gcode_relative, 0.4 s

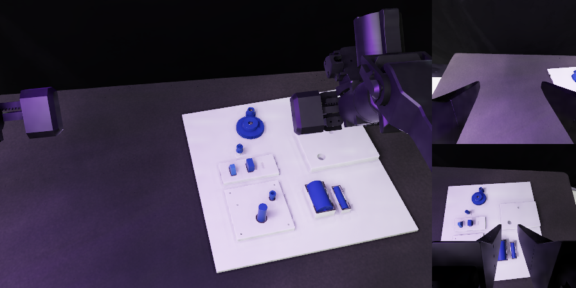R 362 -254 208, 60 0 -80, 3 -100 3, 22. L 348 254 286, 78 2 -62, 3 -100 0, 86. Camera -106 -10 735, 63 -5 -78, -10 -100 -1

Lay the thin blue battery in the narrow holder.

T1 G91 G1 X-2.8 Y6.1 Z47.9 A2.1 B-9.4 C-1.1 S23.7
